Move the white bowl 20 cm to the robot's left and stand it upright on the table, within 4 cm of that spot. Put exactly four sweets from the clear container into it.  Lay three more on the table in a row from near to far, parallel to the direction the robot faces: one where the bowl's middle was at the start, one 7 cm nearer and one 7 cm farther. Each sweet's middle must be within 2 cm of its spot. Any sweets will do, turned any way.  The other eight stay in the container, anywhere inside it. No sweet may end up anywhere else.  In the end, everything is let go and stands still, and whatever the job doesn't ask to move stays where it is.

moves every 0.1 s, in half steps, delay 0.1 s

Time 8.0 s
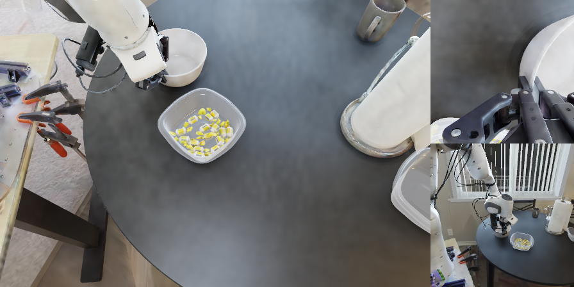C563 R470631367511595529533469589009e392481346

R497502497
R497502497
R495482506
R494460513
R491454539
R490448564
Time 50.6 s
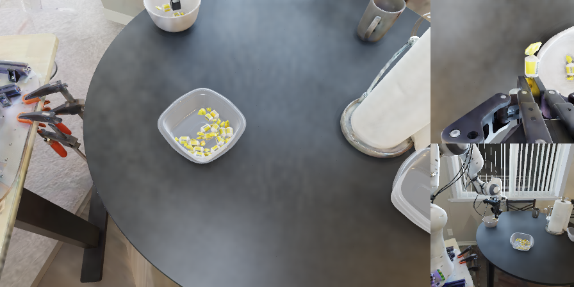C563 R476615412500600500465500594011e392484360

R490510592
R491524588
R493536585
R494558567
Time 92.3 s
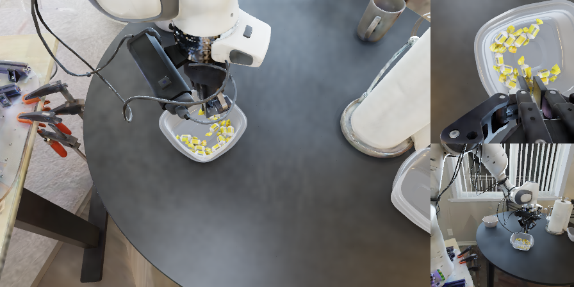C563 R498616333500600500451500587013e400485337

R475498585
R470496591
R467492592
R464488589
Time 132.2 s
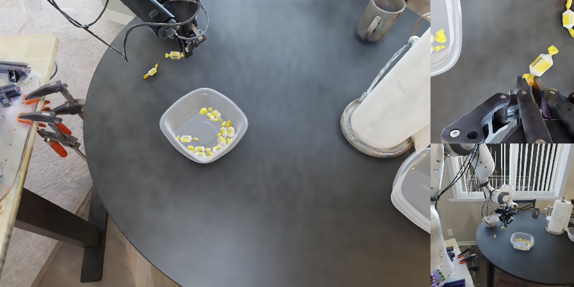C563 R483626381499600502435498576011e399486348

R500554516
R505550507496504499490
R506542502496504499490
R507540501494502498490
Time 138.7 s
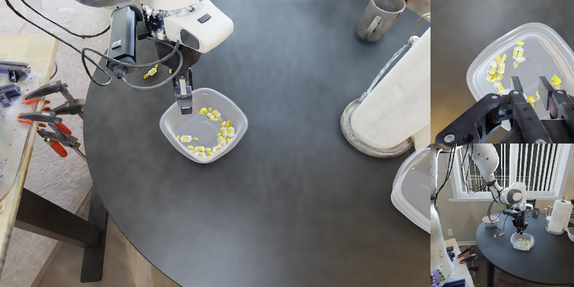C563 R487617335501599485487515598025e392481340

R493494499
R496496502
hold
R503502505
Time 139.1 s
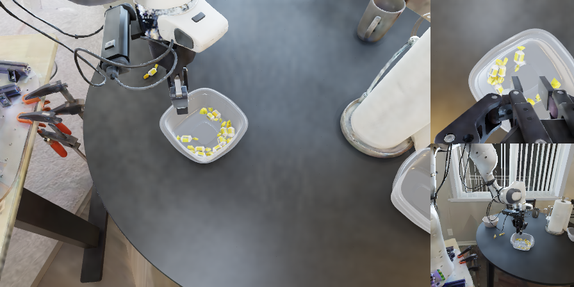C563 R485615334501599486486514598025e390480339

R506504505
R506504502
R504504501
R504504501
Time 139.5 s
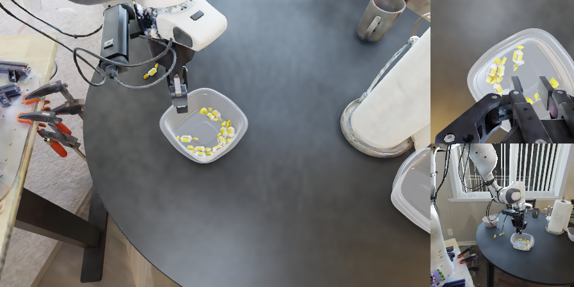C563 R485615335502599486485514598025e390479339

R504504501
R504504501
R503504500
R503504500
R503504500
R503504500
R504504501
R504502501
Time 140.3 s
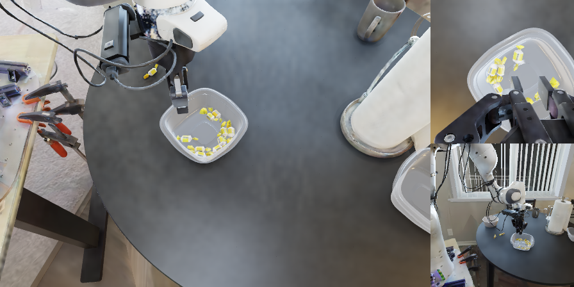C563 R485616335502599486486514598025e390480339

hold
hold
R504498501
hold
hold
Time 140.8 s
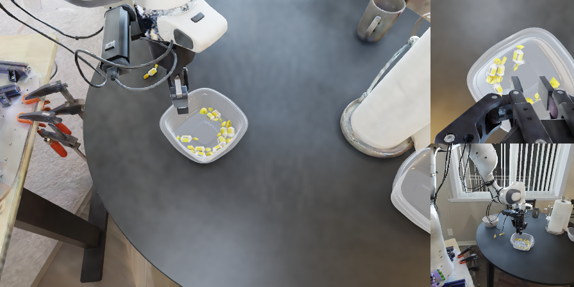C563 R485616335502599486485514598025e391480339

hold
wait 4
R500520497500502500500
R501540496
R502562491500504500500
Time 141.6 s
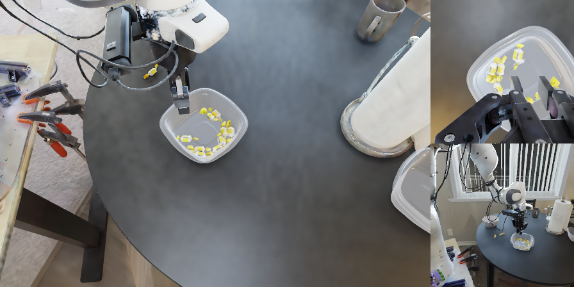C563 R486617335502599486486514598025e392480340

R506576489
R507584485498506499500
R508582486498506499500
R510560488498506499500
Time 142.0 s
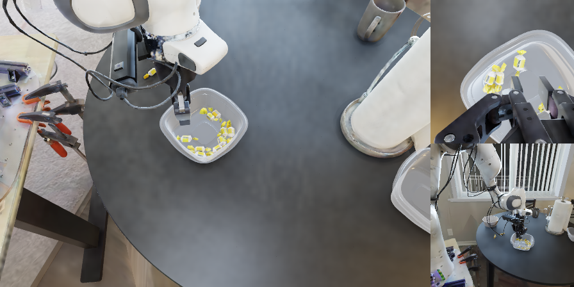C563 R485627334501599487486513598025e398484340

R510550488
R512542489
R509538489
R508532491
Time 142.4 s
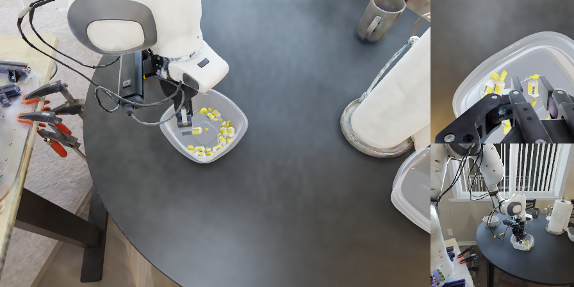C563 R486635333500599487487513598025e404488340

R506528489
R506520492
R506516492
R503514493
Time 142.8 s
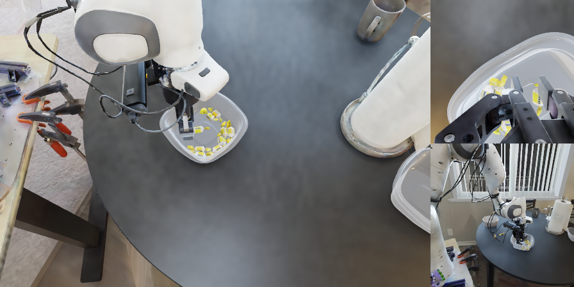C563 R486639332500599487487513598025e407490340

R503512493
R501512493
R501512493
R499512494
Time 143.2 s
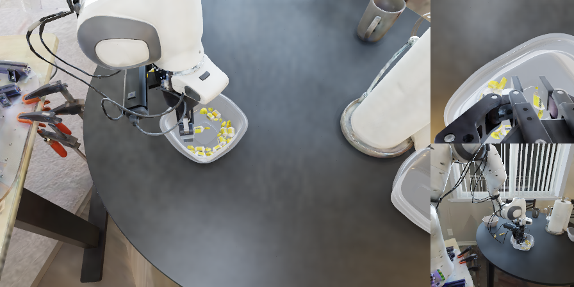C563 R486641332500599487487513598025e408491341

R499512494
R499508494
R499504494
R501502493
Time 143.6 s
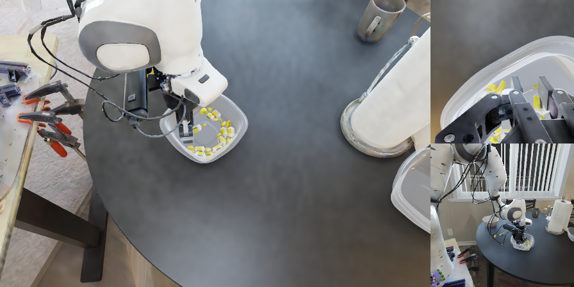C563 R486643332500599487488513598025e409492341

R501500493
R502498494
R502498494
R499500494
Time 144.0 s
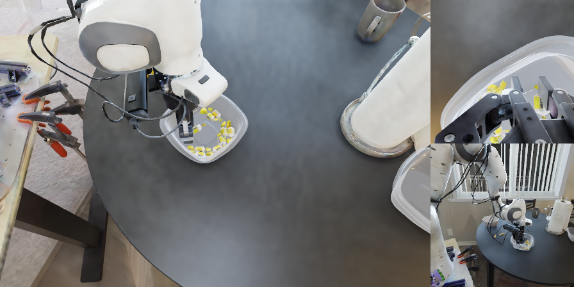C563 R486643332500599487488513598025e409492341

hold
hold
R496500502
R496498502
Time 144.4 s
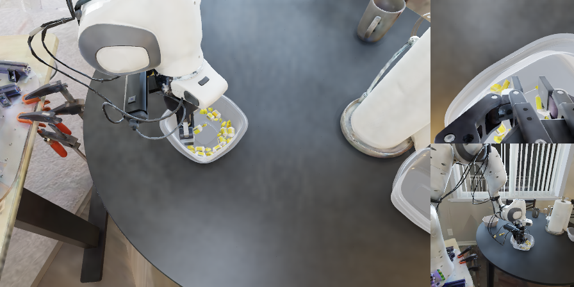C563 R486643331501599486489514598025e409492341

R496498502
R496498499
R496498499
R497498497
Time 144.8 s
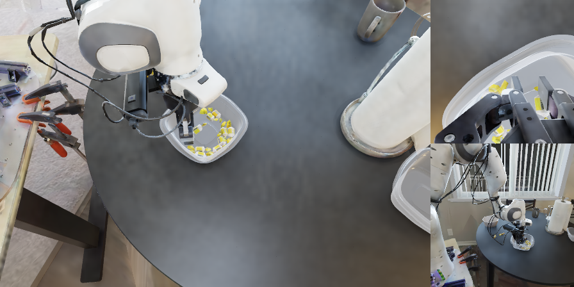C563 R486643332501599486489514598025e409492341

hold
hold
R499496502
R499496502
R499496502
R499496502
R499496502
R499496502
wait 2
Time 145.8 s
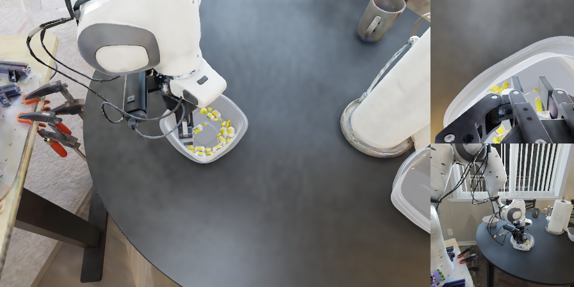C563 R486643331501599486489514598025e409492341

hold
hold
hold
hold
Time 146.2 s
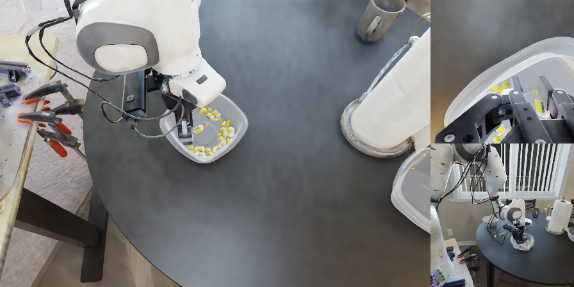C563 R486643332501599486489514598025e408492341

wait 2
R499474504
R501446508
R497414513502494501500
R493390515503490503500
R487390516508474506500
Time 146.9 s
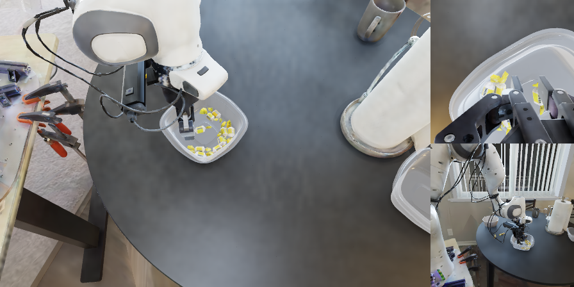C563 R487637333503599486488514598025e405489341

R484398513512462507500
R493414512518454509500
R501426511520450511500
R510450510518460509500
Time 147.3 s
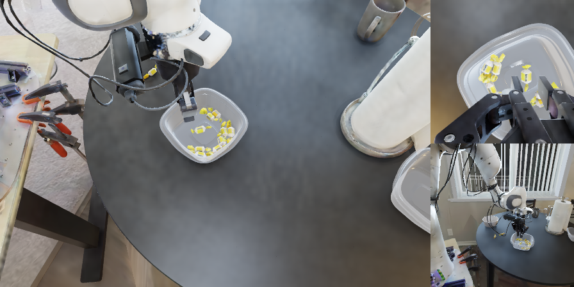C563 R487622335503599491471510595025e395482339

R517470511514470508500
R523486513511480506500
R526494513511484506500
R527498514509486505500
